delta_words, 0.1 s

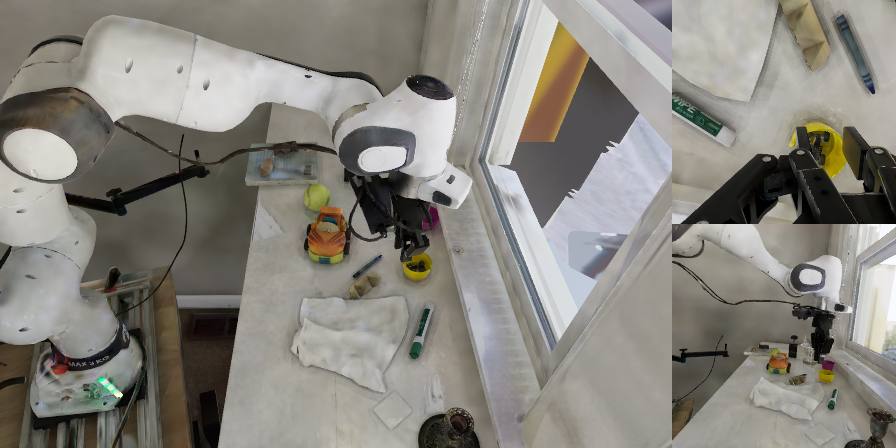R 128 656 581, -1 100 0, -25 0 97, 31. Camera 742, 0 71 70, 100 0 0

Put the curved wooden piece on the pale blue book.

R left 52 down 5 near 23 ccw 17 open 1
